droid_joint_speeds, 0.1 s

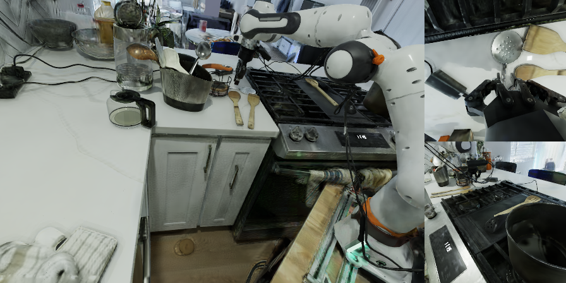R joints -17 48 -7 -57 12 108 -66, 739 -256 45, 8 7 -99, -65 76 0, 30. Camera 225 620 447, 43 -65 -63, -74 -65 16

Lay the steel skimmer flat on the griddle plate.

[0.01, 0.04, 0.01, -0.07, 0.02, 0.12, -0.01, 0.65]
